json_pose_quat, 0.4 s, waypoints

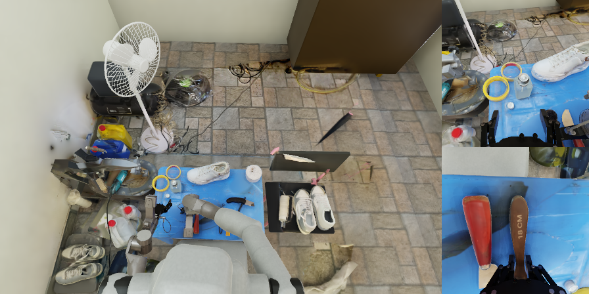R 335 129 21, 1 19 -98, 2 98 19, 19. L 366 240 194, 81 -11 -58, -12 -99 1, 70. Camera 70 -48 1410, 45 -1 -89, 1 -100 1
{"right": {"position": [0.335, 0.129, 0.021], "rotation": [0.005, 0.009, 0.996, 0.093], "gripper": 0.019}, "left": {"position": [0.366, 0.240, 0.194], "rotation": [0.033, 0.887, -0.053, 0.457], "gripper": 0.070}}

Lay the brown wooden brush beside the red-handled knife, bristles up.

{"right": {"position": [0.334, 0.127, 0.019], "rotation": [0.004, 0.008, 0.996, 0.091], "gripper": 0.000}}
